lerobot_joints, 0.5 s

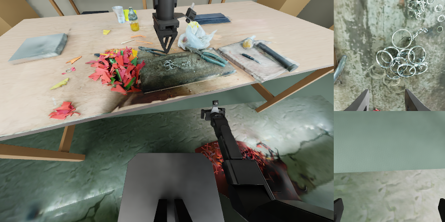R joints 1 9 0 -82 0 0 25, 562 -283 -289, 83 -10 -54, -1 -99 17, 99. L joints 109 -11 -117 68 111 -24 -76, 634 29 84, 1 0 -100, -96 -29 -1, 36. Torso joints 200. Base. Camera 219 23 280, 50 0 -86, 0 -100 0
{"right_j1.pos": 0.9, "right_j2.pos": 9.1, "right_j3.pos": -0.4, "right_j4.pos": -82.4, "right_j5.pos": 0.5, "right_j6.pos": -0.5, "right_j7.pos": 25.1, "right_grip.pos": 99, "left_j1.pos": 109.5, "left_j2.pos": -11.4, "left_j3.pos": -117.1, "left_j4.pos": 67.6, "left_j5.pos": 110.6, "left_j6.pos": -24.0, "left_j7.pos": -75.9, "left_grip.pos": 36, "t1.pos": 200.0, "forward.pos": 0.0, "left.pos": 0.0, "turn_left.pos": 0.0}

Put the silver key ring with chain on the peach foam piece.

{"right_j1.pos": 0.9, "right_j2.pos": 9.1, "right_j3.pos": -0.4, "right_j4.pos": -82.4, "right_j5.pos": 0.5, "right_j6.pos": -0.5, "right_j7.pos": 25.1, "right_grip.pos": 100, "left_j1.pos": 107.9, "left_j2.pos": -8.4, "left_j3.pos": -117.1, "left_j4.pos": 65.5, "left_j5.pos": 110.6, "left_j6.pos": -23.0, "left_j7.pos": -75.2, "left_grip.pos": 36, "t1.pos": 200.0, "forward.pos": 0.0, "left.pos": 0.0, "turn_left.pos": 0.0}
